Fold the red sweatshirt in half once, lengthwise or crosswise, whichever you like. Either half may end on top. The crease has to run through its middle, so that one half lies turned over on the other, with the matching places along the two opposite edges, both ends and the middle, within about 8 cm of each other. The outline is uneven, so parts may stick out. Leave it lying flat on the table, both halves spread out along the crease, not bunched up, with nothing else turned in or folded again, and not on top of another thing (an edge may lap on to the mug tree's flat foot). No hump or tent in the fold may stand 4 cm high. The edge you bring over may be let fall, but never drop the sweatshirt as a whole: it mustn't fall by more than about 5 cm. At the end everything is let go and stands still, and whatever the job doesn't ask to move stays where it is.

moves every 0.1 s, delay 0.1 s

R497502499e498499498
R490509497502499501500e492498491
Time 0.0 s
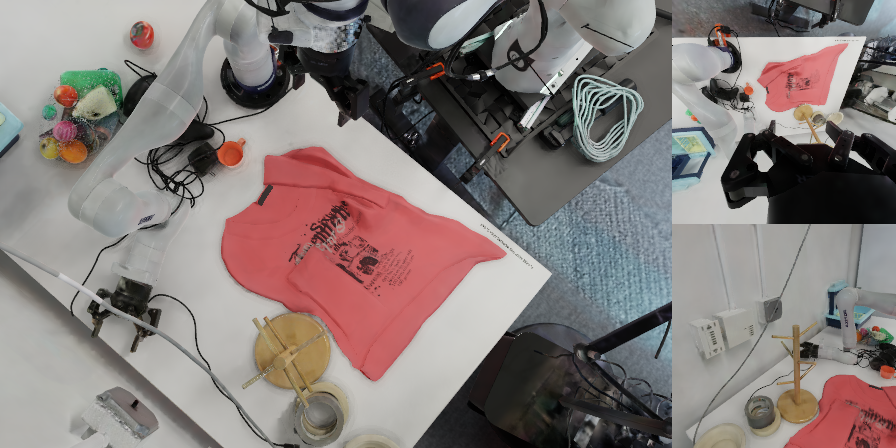C583 R494736322493595471575486435088e608668391

R479519494505499502500e482497481
R466533491508497503500e469496469
R453548488511495503500e455496457
R442562487513494503500e442500446
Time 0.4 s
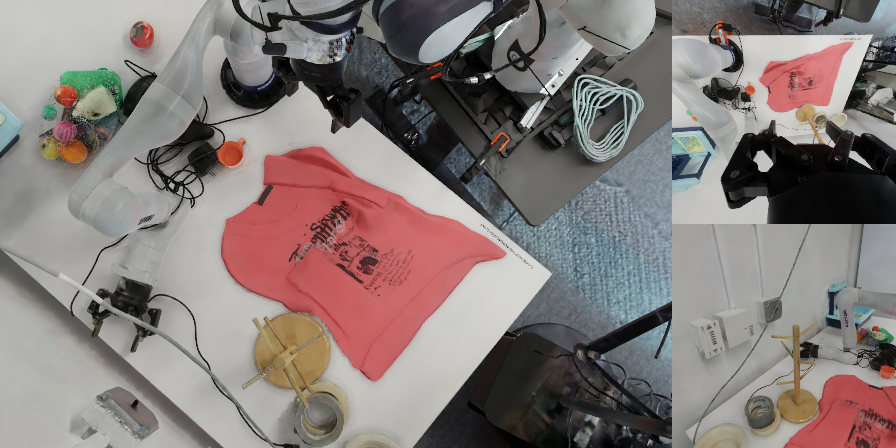C583 R489744320492596475576490435088e602667385

R434576486515492503500e429506439
R430589485516490502500e420514436
R431602485515488501500e412524437
R435614485514487500500e408535440
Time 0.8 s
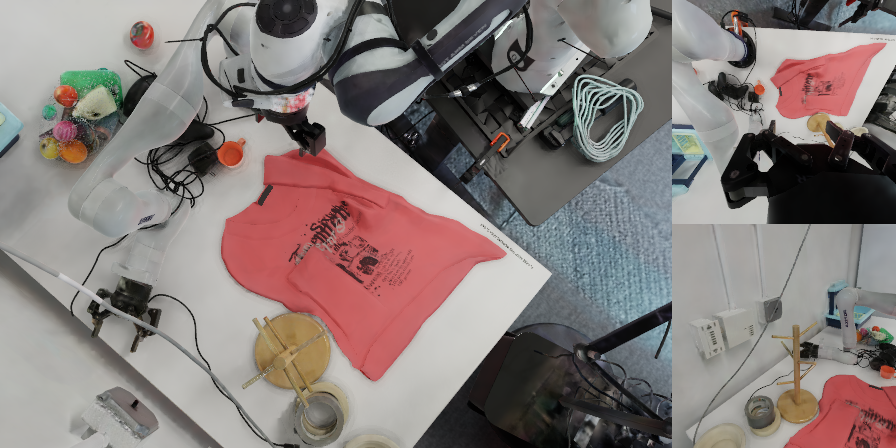C583 R472773316491599489581501442088e582671368

R441622487512486499500e408546445
R450627489510486498500e411555451
R460628491508486497500e416562460
R469625493505486496500e423566468
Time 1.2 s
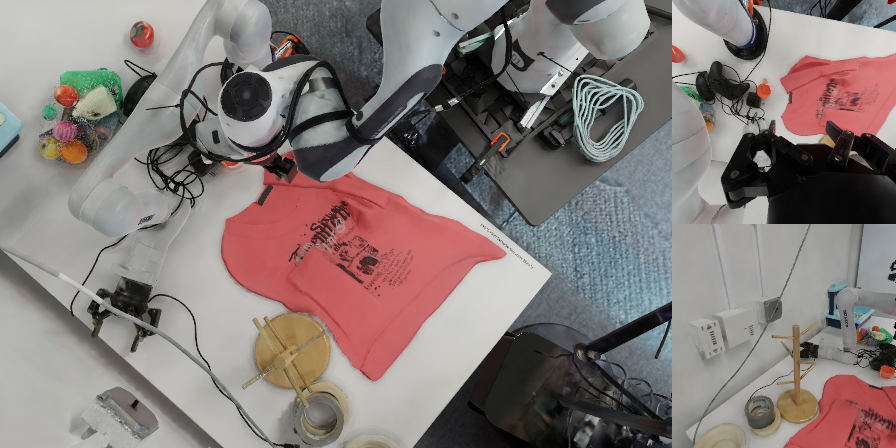C583 R463806313494600498587504451088e562682356

R478618494503487496500e432567476
R484606495501489497500e443564483
R489589495500491497500e454558489
R492569495499492498500e465547494
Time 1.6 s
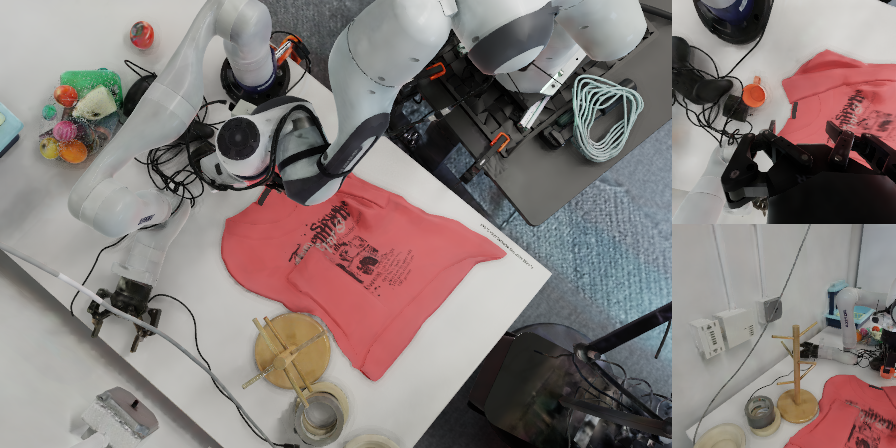C583 R462841313500600501592501461088e545698348

R491544494499494499500e476533498
R490522495499496500500e486520501
R489506495499497501500
R489498496
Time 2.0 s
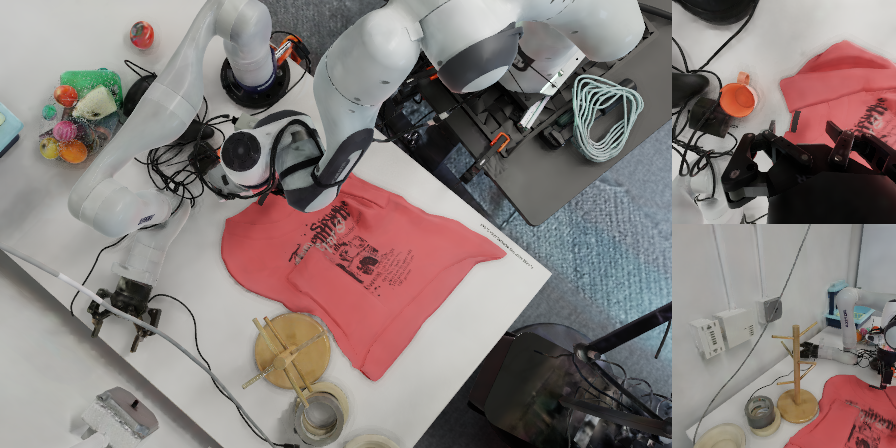C583 R462853313501600501593499464088e539707347

R490496496
R492497497
R493498498
R495499499
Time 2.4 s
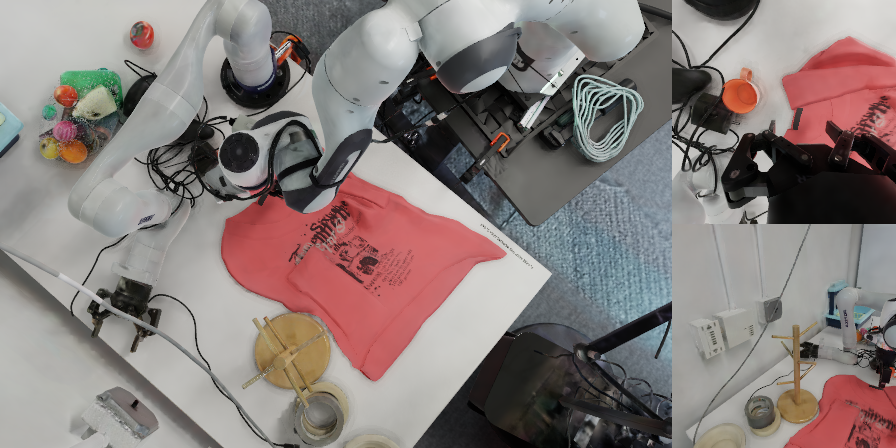C583 R460852312500600501594500465088e538707347

R496500500
R498501500
hold
R501502499
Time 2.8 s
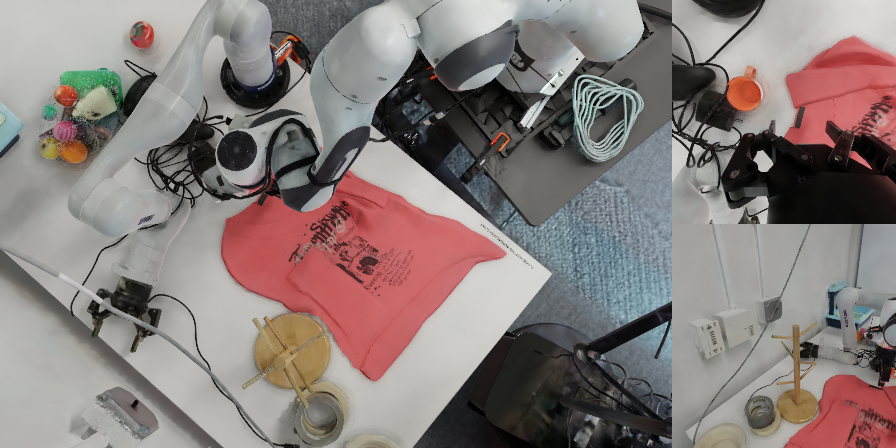C583 R459852312500600500594500466088e538707347

hold
hold
hold
hold
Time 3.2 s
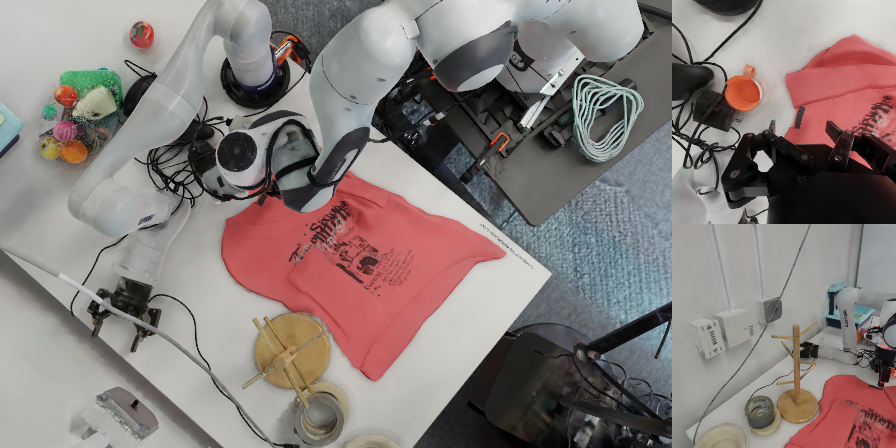C583 R459852312500600500594500466088e538708347

hold
R499501502500499500460
R497504503500497500460
R496505504500497500460
R495507504500496500468
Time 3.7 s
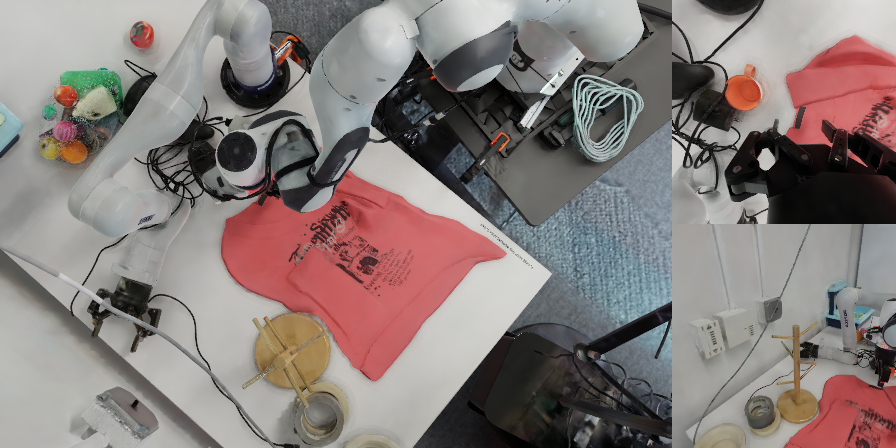C583 R459853312500600500595500468063e537708347

R494508504500496500477
R494507503500496500486
R494507503500496500495
R494508503500495500500
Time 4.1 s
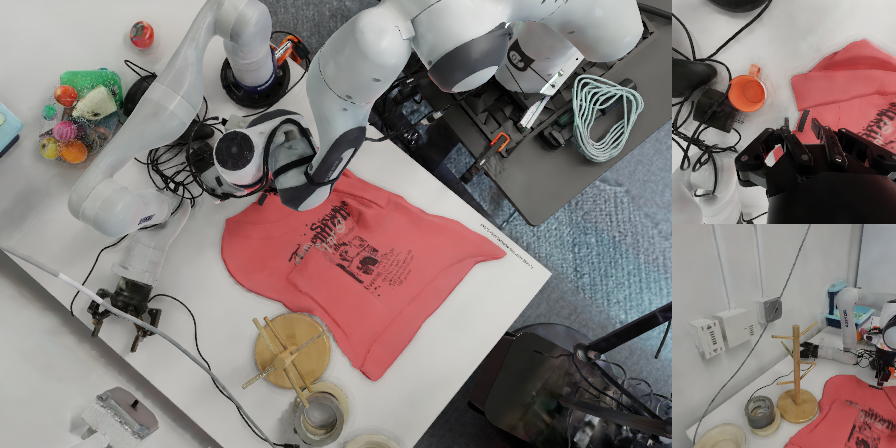C583 R457855314500600501596500472044e536710348

R494507502500495500500
R495508502499497500500
R495508502
R495508502
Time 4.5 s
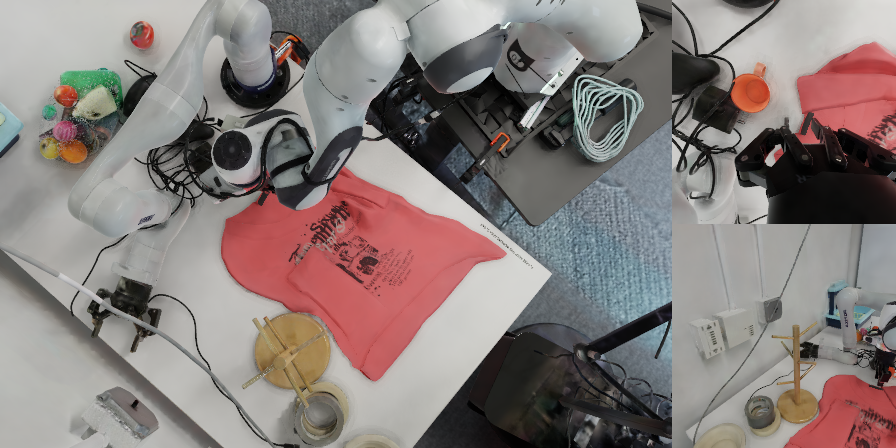C583 R456857315500600501597500474044e535712348

R495509501
R496510500
R497509499
R497510498
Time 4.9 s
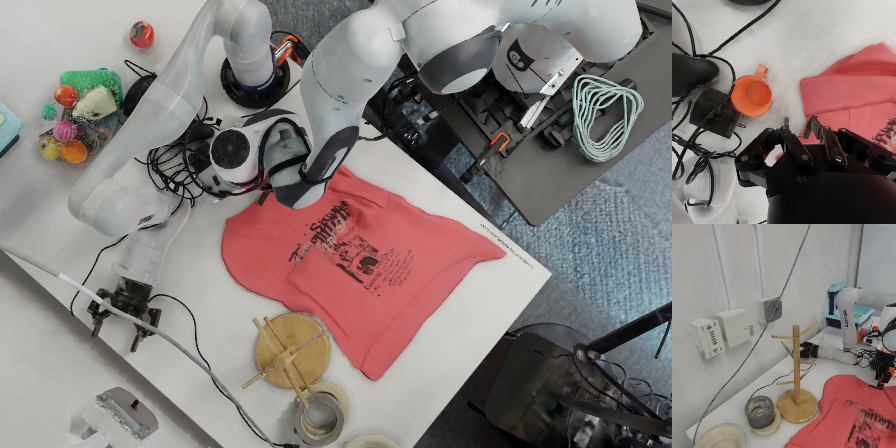C583 R456859315501600501597500475044e534714348

R497510498
R497509498
R497510499
R497511499
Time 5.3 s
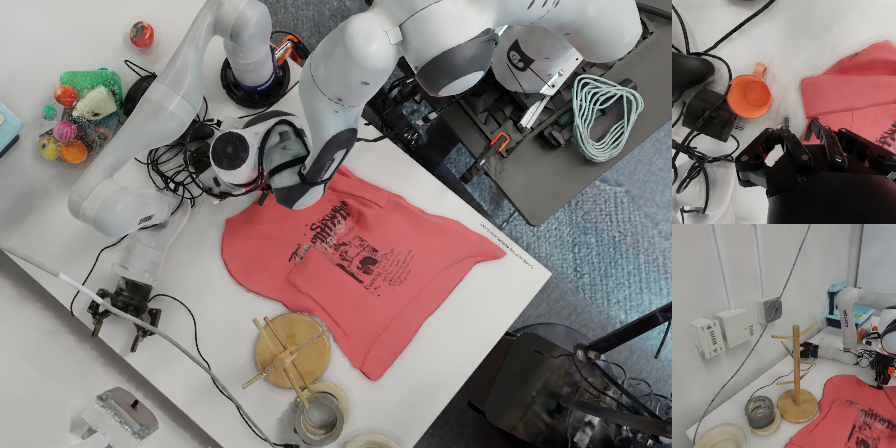C583 R456861315501600501597499475044e533715348

R497513499
R500500500500500500500
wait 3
R501501500500500500460
R501501500500500500460
R501501501500500500460
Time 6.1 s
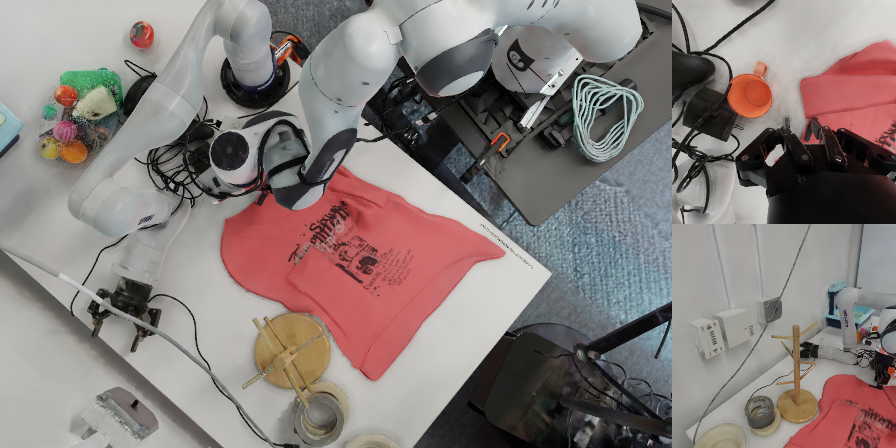C583 R456860315501600501597499475033e533715348

R501502502500500500468
R501502503500500500477
R503503503501500499486
R503503502500500499492
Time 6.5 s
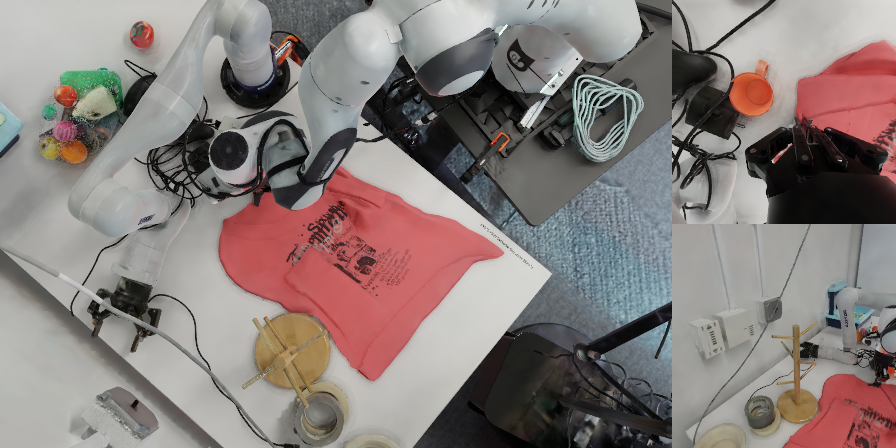C583 R455860315501600501597500475009e533715348

R503502502500500500492
R502502502500500500492
R502502502
R502502502
R502502501
R502502501
R502502501
R502502501
R502502501
R502502501
R502502501
R502502501
R502502501
R502502501
R503490501503500499492
R504477501506500498492
R510459497511502497492
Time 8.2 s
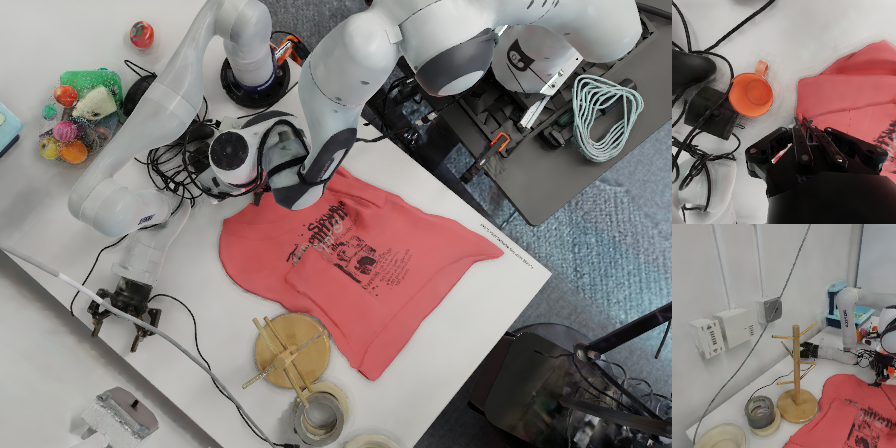C583 R456860315501600501597499475009e534714347

R515442493514504496492
R520426485515507497492
R525416480515509498492
R519433485510508499492
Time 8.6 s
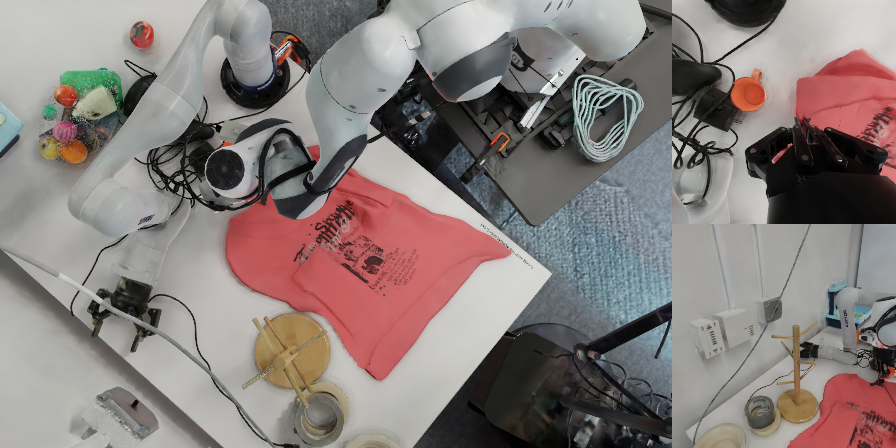C583 R462844311507598516596498471009e541707343

R522435486508509500492
R527436488507510500492
R533432486507511500492
R539425482506511500492
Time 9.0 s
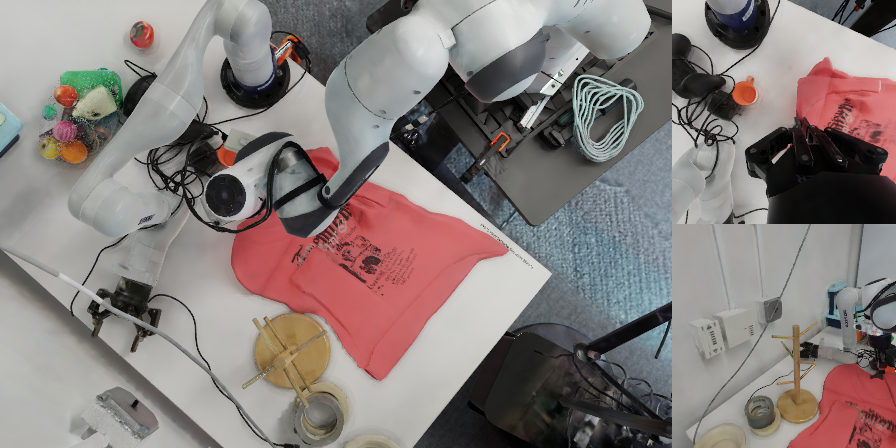C583 R468831307510597522594498465009e548699341

R544423478505510500492
R548424478504510500492
R552430476503509501492
R556435475502509501492
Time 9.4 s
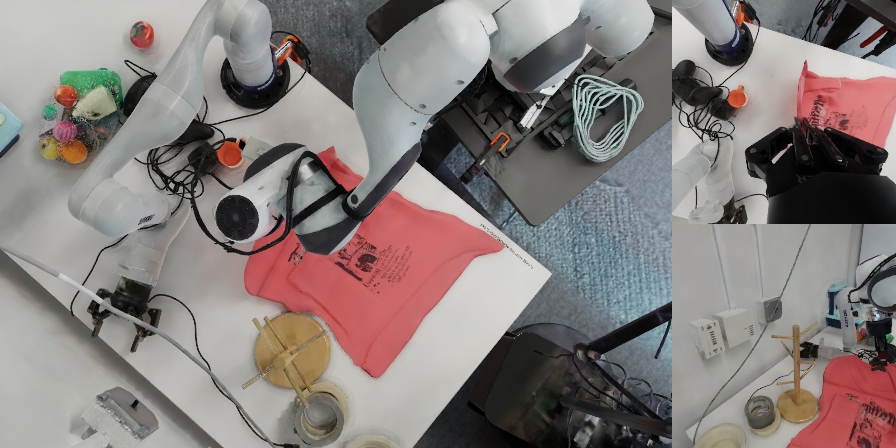C583 R479813299513596525591499458009e557691342

R554445476501508501492
R552454477500507501492
R549460479499507500492
R537470486499506500492
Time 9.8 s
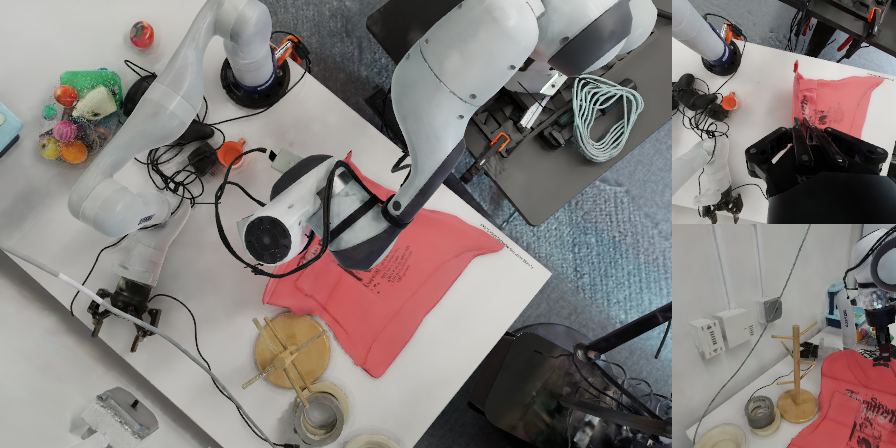C583 R493801292513596526588501453009e565684344

R538473485499506500492
R541475482499506499492
R547474478498506499492
R539476482498505499492
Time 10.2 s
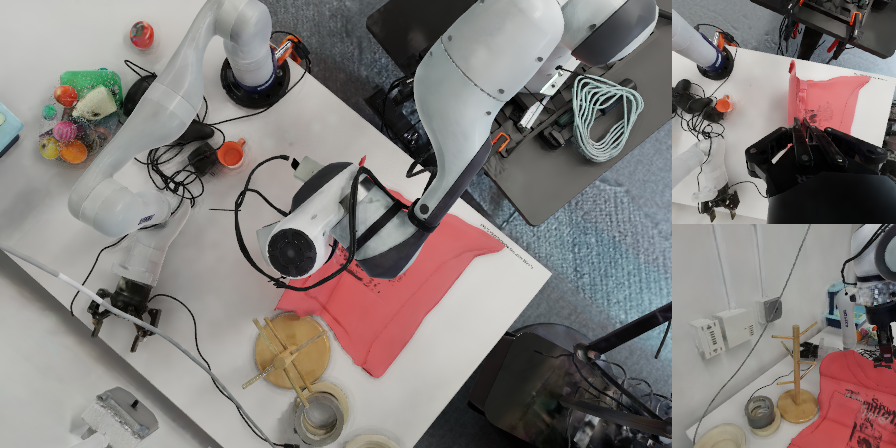C583 R501797287514595527587501451009e570681345

R541478481498505499492
R543480480498506499492
R548482477498507499492
R540483482498506500492
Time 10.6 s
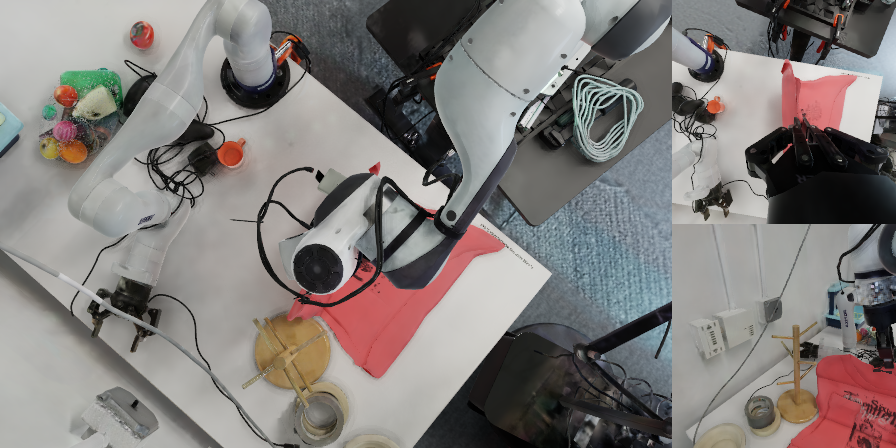C583 R511794281515595526586501449009e574679345

R541487481498506499492
R543490480497507499492
R547493477496508498492
R539493481497507499492
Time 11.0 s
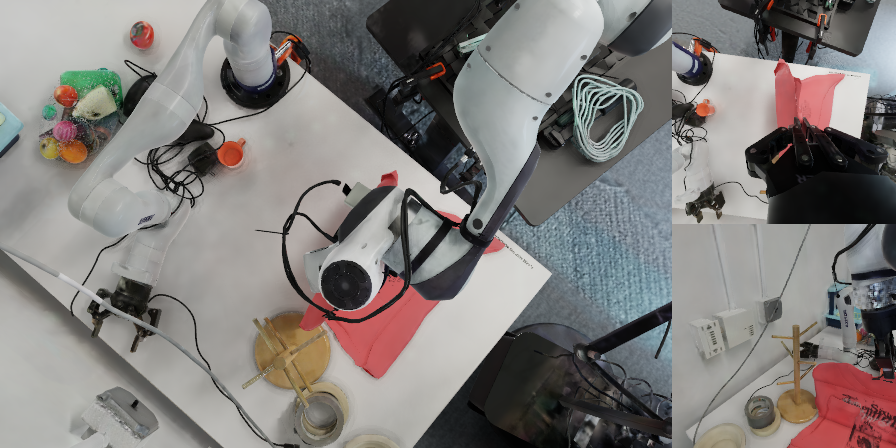C583 R521794276517595525584500446009e576678345

R538497480496506499492
R539501479495507498492
R543505476494508498492
R534502481495507498492
